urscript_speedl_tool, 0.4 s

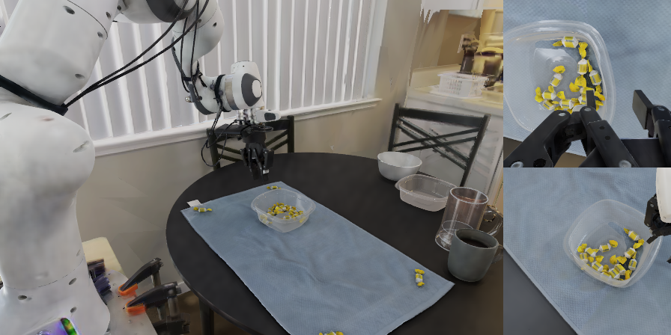R 28 452 961, 15 97 -18, -62 23 75, 42. Camera 572, 0 40 92, 100 0 0

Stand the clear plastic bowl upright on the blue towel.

speedl(in_tool([0.001, 0.001, -0.001, -0.01, 0.00, 0.03]), a=5)
rq_move(135)
